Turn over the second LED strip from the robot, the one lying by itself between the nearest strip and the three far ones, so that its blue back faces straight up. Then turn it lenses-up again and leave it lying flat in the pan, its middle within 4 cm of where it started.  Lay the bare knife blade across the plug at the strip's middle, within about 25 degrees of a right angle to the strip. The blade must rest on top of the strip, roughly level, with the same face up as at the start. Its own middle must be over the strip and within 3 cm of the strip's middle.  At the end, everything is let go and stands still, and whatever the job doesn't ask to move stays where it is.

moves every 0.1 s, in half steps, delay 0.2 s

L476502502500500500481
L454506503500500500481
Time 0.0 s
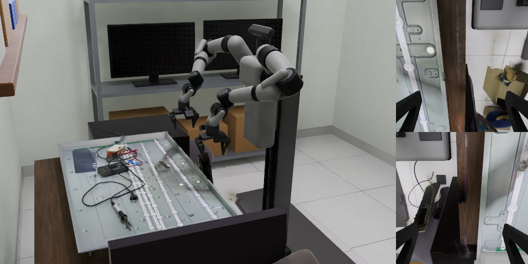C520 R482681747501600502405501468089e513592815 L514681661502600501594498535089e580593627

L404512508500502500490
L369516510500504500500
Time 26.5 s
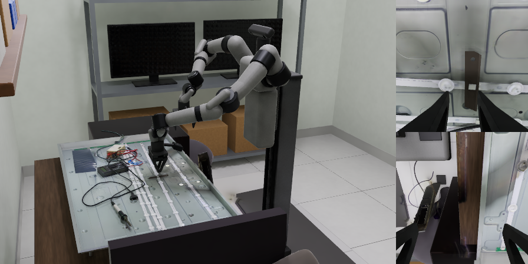C520 R482681747501600502405501468089e513592815 L456698672501600503534503406030e530615654

L506454483494498500500
L507480488
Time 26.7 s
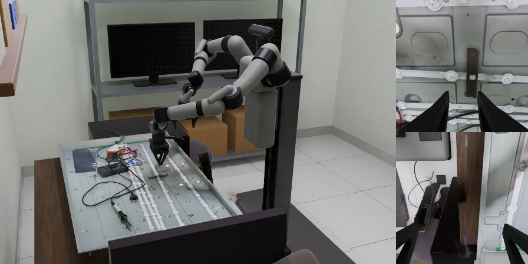C520 R482681747501600502405501468089e513592815 L457690672500600503534503406030e532611651

L505496493
L503502492
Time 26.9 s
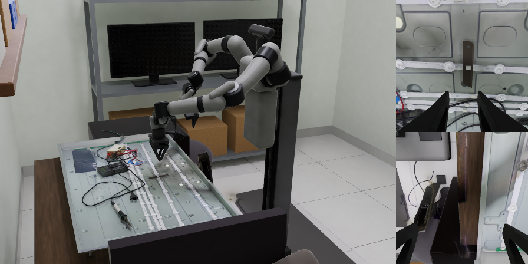C520 R482681747501600502405501468089e513592815 L457687671500600502534502406030e532609650

L503502492
L502502494
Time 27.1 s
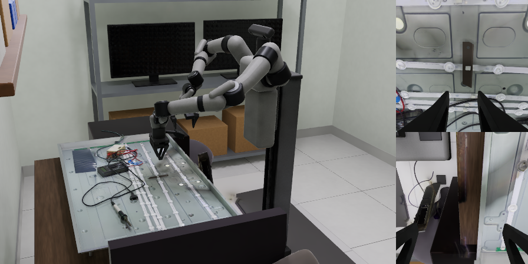C520 R482681747501600502405501468089e513592815 L458687671500600502534502406030e532609650

L503502492
L502502494
L501502496
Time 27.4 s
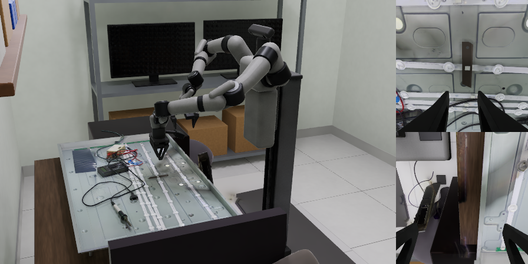C520 R482681747501600502405501468089e513592815 L458687671500600501534501406030e532609650

hold
hold
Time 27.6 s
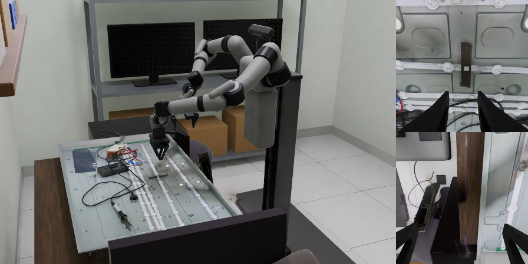C520 R482681747501600502405501468089e513592815 L458687671500600501534501406030e532609650

hold
hold
